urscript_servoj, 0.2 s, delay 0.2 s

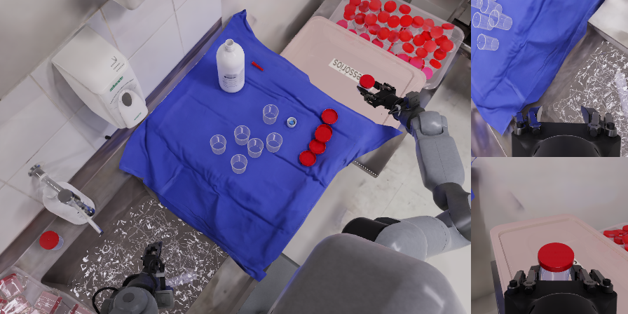R joints 77 -50 -101 58 44 -1 -35, 226 -841 234, 79 -35 -50, -40 -91 1, 46. L joints -59 -50 110 -127 -18 18 19, 384 38 402, 27 -44 -85, -56 65 -51, 66. Camera 148 26 1498, 21 -28 -94, -80 -60 0
servoj([1.3438, -0.8789, -1.7571, 1.0129, 0.7602, -0.0259, -0.6031]) # right
rq_move(125) # right
servoj([-1.0350, -0.8772, 1.9251, -2.2114, -0.3122, 0.3193, 0.3384]) # left
rq_move(68) # left

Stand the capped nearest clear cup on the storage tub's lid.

servoj([1.4617, -0.8678, -1.8004, 0.8550, 0.7212, 0.0035, -0.5618]) # right
rq_move(130) # right
rq_move(66) # left
